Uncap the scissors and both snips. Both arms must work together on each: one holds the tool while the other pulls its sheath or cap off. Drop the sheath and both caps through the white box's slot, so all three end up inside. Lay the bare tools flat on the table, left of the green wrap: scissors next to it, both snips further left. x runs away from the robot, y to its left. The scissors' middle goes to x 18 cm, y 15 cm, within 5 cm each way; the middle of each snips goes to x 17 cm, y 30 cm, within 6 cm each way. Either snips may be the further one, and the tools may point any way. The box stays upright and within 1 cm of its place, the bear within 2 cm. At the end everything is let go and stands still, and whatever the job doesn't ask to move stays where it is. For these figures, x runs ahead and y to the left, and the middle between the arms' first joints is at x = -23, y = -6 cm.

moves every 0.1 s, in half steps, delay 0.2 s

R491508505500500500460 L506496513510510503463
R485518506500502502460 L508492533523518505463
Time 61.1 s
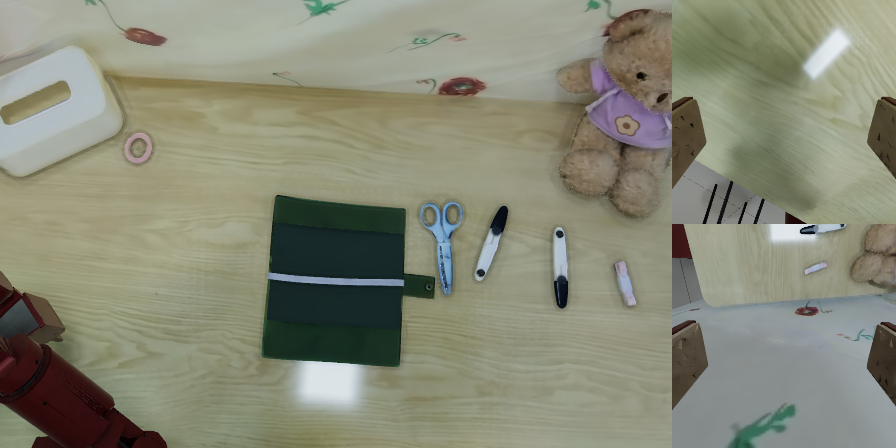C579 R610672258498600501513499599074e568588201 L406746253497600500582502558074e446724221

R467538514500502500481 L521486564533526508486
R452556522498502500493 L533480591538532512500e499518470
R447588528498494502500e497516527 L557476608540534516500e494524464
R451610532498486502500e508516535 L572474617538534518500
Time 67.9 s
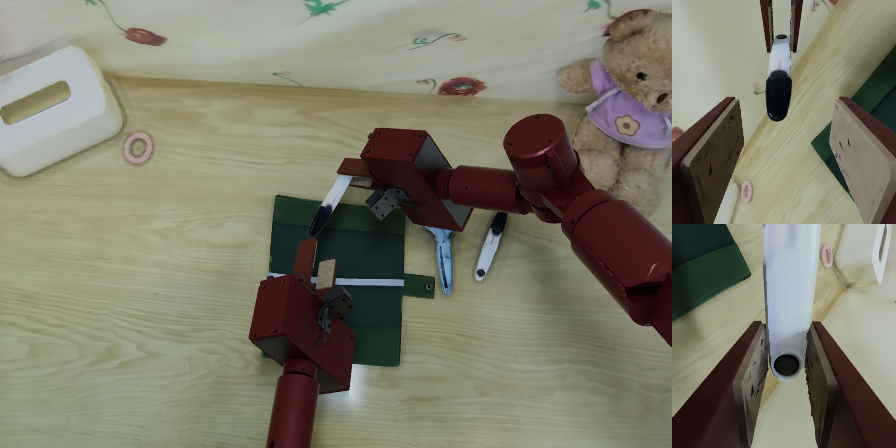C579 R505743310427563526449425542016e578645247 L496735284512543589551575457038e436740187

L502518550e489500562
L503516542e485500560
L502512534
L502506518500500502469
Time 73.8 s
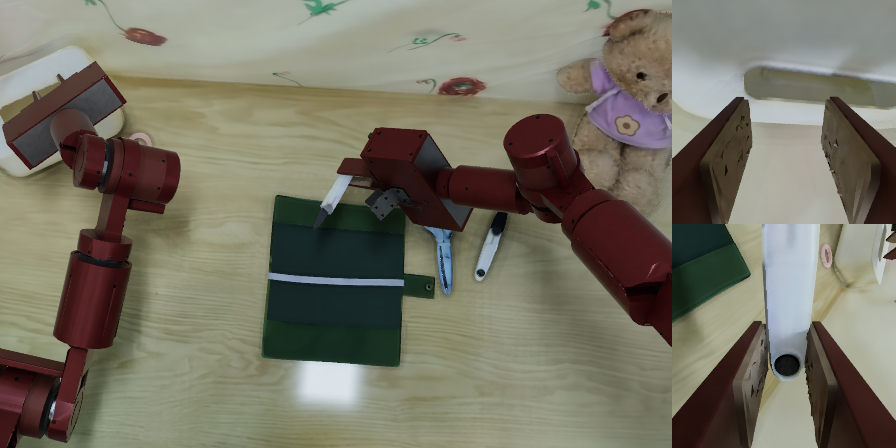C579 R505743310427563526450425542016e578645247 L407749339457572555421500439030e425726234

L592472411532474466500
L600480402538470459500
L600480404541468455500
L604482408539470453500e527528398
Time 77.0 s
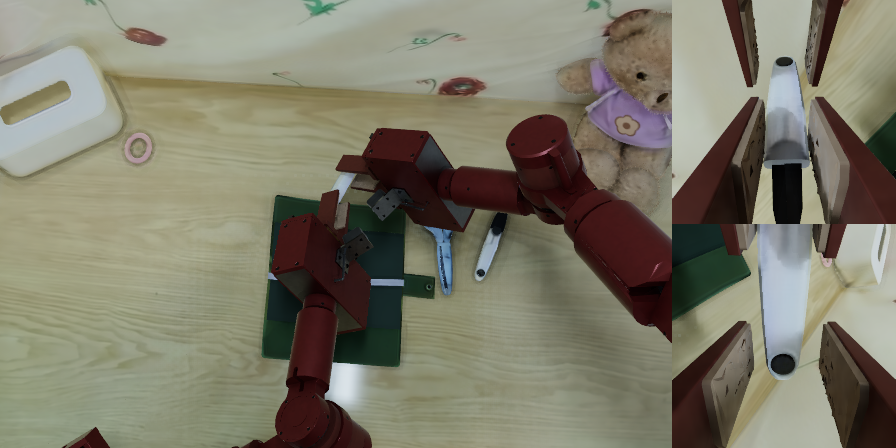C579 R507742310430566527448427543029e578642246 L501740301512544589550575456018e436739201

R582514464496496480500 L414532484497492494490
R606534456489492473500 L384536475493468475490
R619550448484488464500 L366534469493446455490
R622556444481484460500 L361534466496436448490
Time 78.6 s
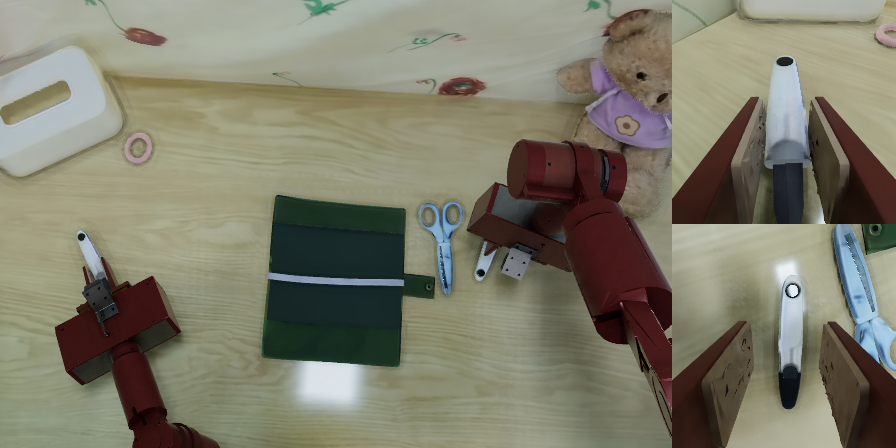C579 R557761287485598490407490536029e566642241 L419771283458547577588501548018e410743169

L502506500502500498512
hold
hold
hold
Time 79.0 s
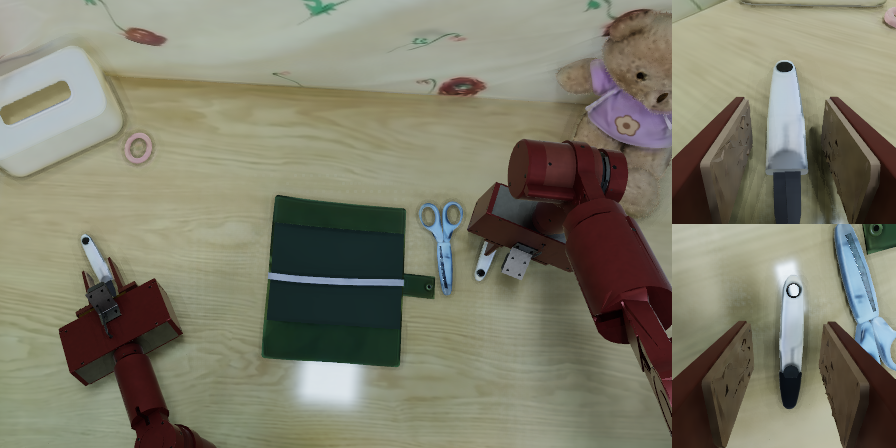C579 R557761287485598490407490536029e566642241 L419773283458547578588500547030e409743168

hold
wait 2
R496512496499502494500 L500486500
R491524491499502488500 L502470498
R482540484498500486500 L524444495498502502508
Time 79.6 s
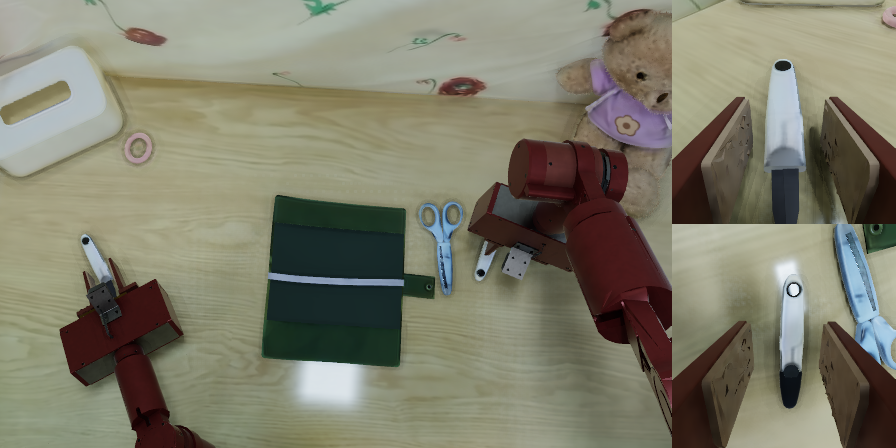C579 R557762287486599490408491537029e565644241 L419772283459547578588499547030e410743168

R480552480498500486500 L544422497498504502508
R484546484499500492500 L585422506490532521500
R491536491 L618430515481560542500
R496528496 L629434517482574554500
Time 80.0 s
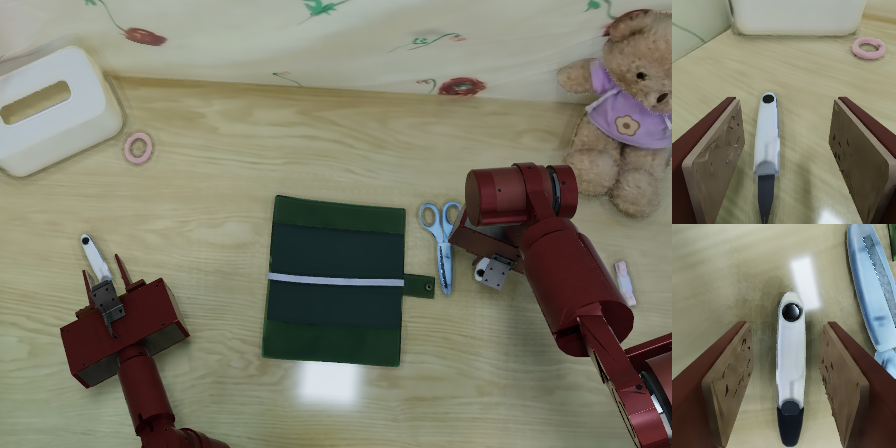C579 R554771283495599489407500538029e561649240 L429758282463547580592510537038e414743171

R498524500 L629434517487580560500
R500514500498500500478 L614442515495580563500
R502506498498500500478 L600448515501580564500
R500502500500500500492 L566466511506566554500
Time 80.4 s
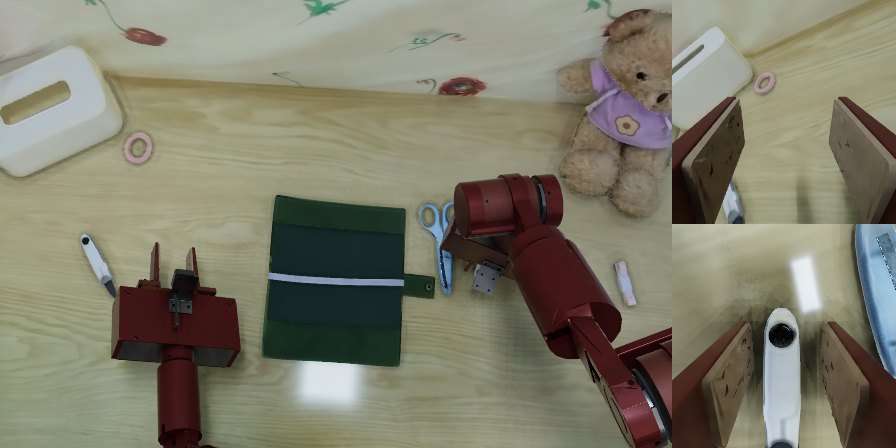C579 R553775283495599489407499538016e561653241 L458743286496545589577558474038e413744180

R500502500500500500492 L541478507509550539500
R500502500500500500492 L516492502504526522500e479500510
L502496502502506504500e501500494
hold
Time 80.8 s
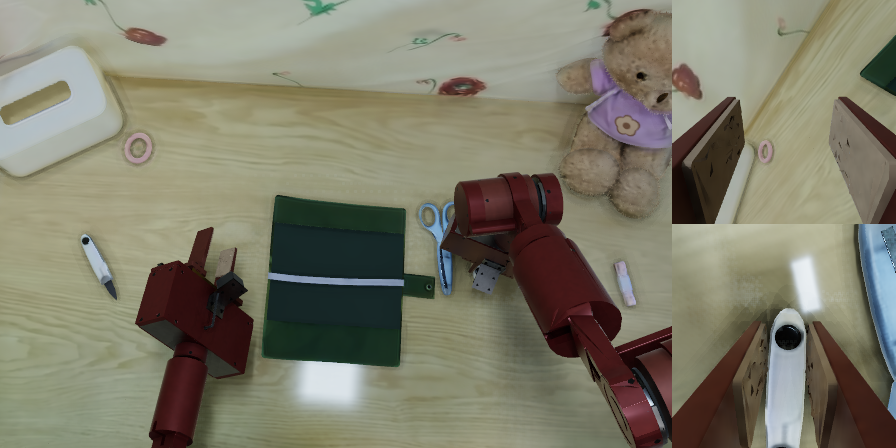C579 R553775283495599489407499538016e562654241 L466740287513543589550575457038e408745187

hold
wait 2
R500486500501500506490
R498470500502500514490
R489452507502502514490
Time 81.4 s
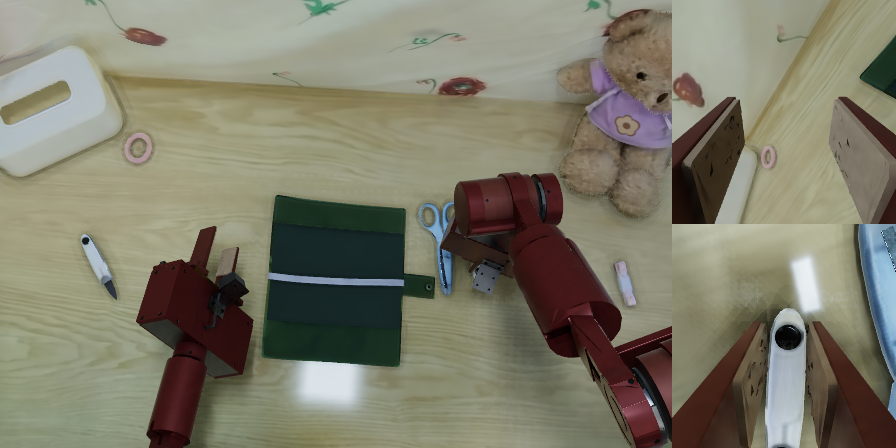C579 R553774283492599489407497537016e562651241 L466739287513543590550575457038e408745186

R481442512501502512490e495458493 Le516500484
R470452520503518508490e484472488 Le520500480
R462466522500538504490
R456474523497562508490
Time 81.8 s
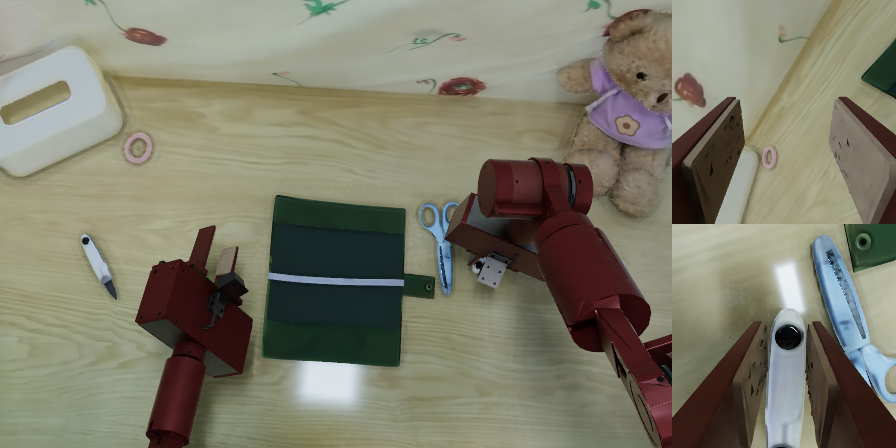C579 R549764286484598491412490547016e563645240 L466739287513543590551575457038e409745185

R455478525495584513490
R455478529492596515490
R455478527488602519490 Le520498482
R455478525482604522490 Le522498479
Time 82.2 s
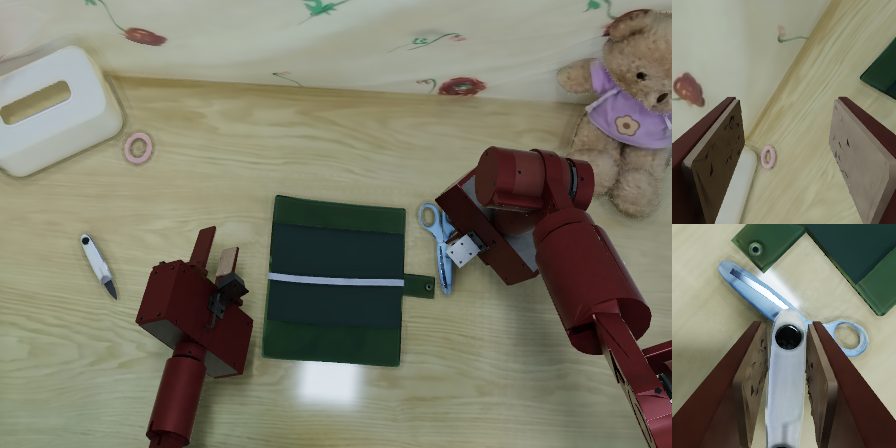C579 R540760291473596499452487587016e562641239 L466739287513543590551575457038e410745183

R457478525479602525490e521478506
R457478527475600529490e529480511
R457478529474598533490
R457478527470596536490 L512498499
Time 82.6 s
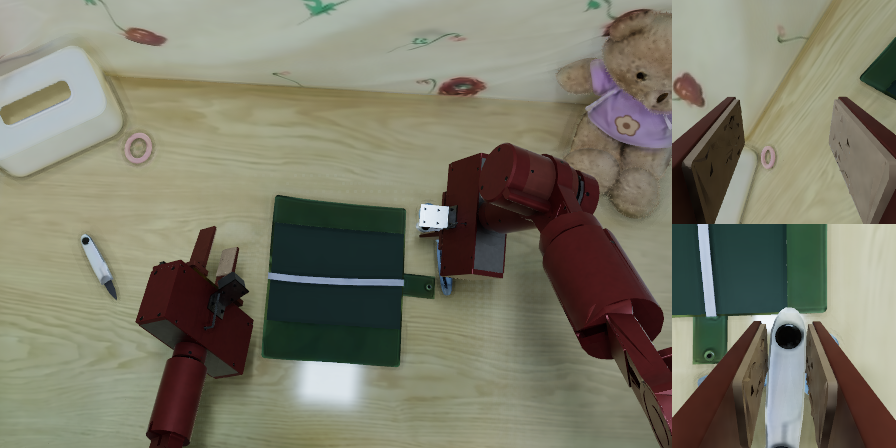C579 R529755297457590512537505593016e564637240 L466739287513543590551575457038e412745181

R455478525466596538490 L524496495e539496486
R457478527460592541490 L547492493e559494487
R457478525459588545490e534500514 L567490488
R457480525457586547490e542504519 L575486487
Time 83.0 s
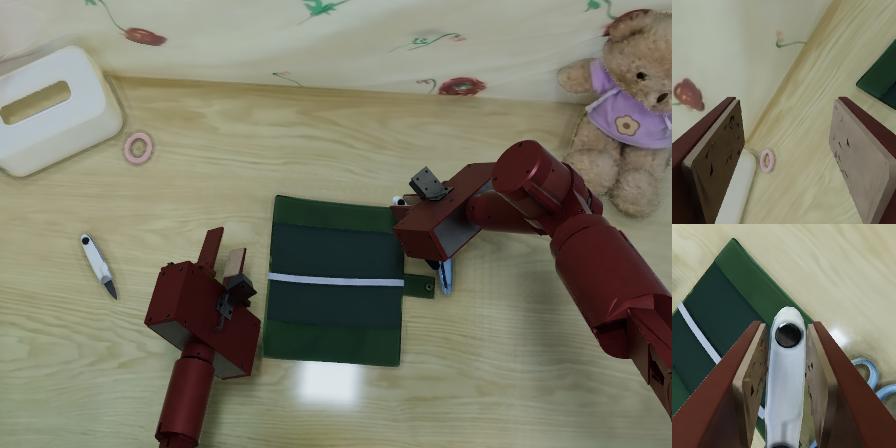C579 R520750302445580524580543541016e569636242 L473738286513543590550575457038e419744180

R457478527453584550490 L577484487
R457478527457572545490 L577486487
R457480525461560543490 L575486489e550488529
R464484520473538529490 L553488492e530492533
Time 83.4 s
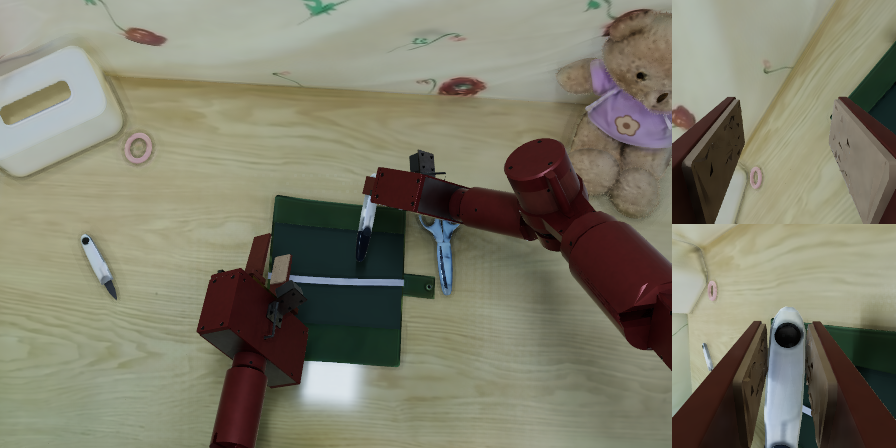C579 R510745308436569534564573475016e574638244 L489736283513543590551575457038e430742182

R472488517484522518490 L534490496
R485492508493510507490e506506503 L516496498
R496498500e511500505 L506498499
hold
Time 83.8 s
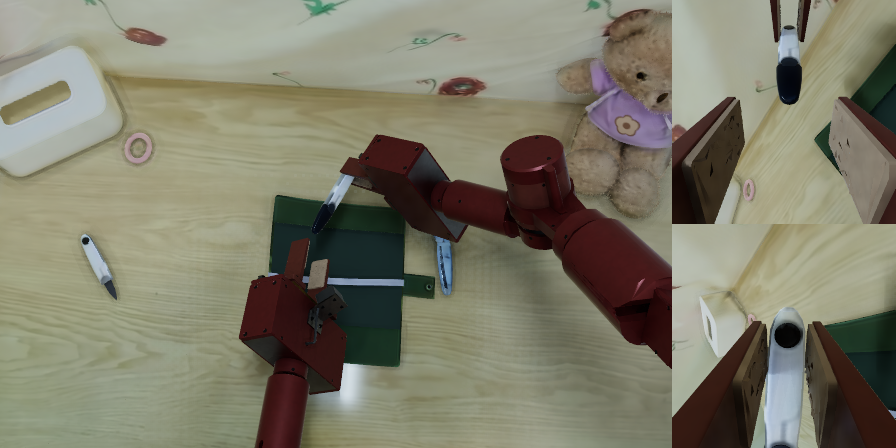C579 R505743311433565537550576459016e575639245 L495734283513542590551575457038e435741184

hold
hold
L502504514496502502500
L503508528494502503500
L505514544
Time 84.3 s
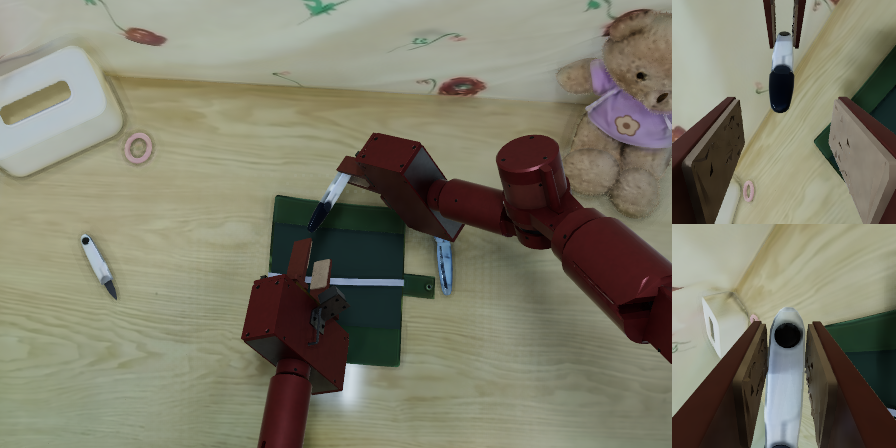C579 R506743311434565537551576459016e575639245 L495735284513544589549575456038e435741187

L506520554e487500562
L505518546e483500562
L502514538
L502510520500502500470
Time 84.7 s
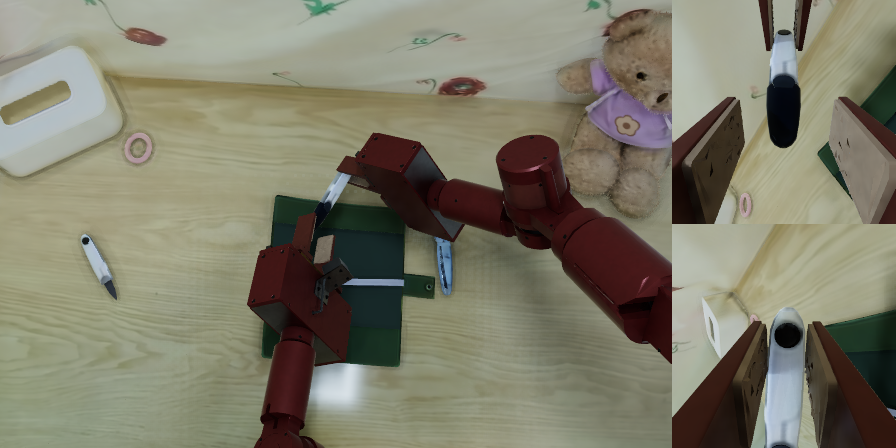C579 R506743311434565537551576459016e575639245 L496738293513544589549575455038e435740194

L503504506500502500470
L502500502500500500490
L500500500498500500491
L500500500500500500491
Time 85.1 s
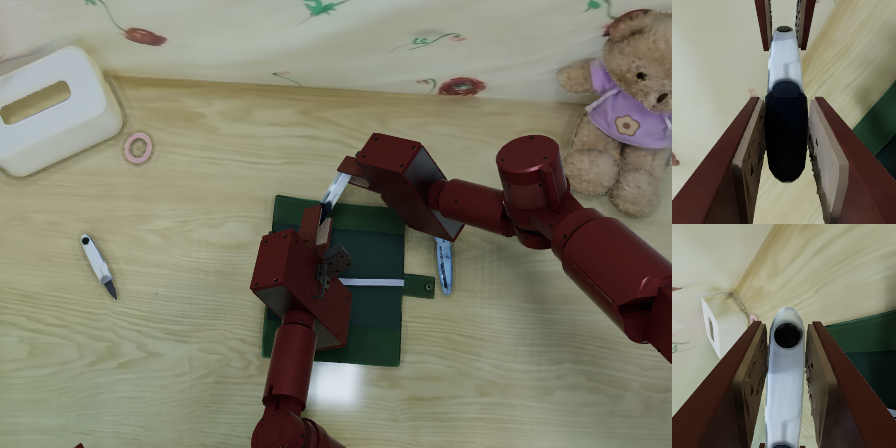C579 R506743311434565538550576458016e575639245 L496740295513545588549575455018e434740197

hold
hold
hold
L495498491
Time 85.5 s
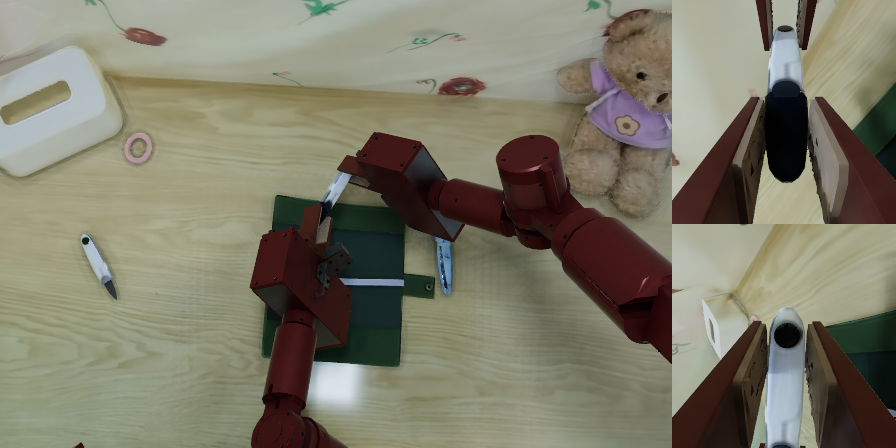C579 R506743311434565538550576458016e575639245 L496740296513545588549574455018e434740197

L490496481
L478492462
L470488447
L448490454499500506490e463512480
L434492467497500512490e457512493
